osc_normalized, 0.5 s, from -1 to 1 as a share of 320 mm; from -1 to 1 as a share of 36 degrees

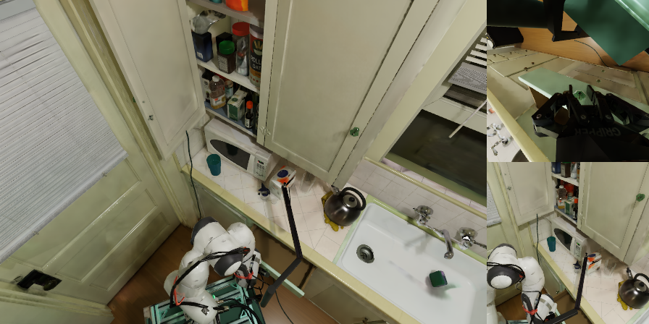R 40 -375 -148, -30 -51 -80, 70 46 -55, 41. Camera -208 -160 1372, 55 -19 -81, -33 -95 0

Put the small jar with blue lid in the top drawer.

[0.133, 0.085, 0.327, 0.045, -0.045, 0.007, -0.99]
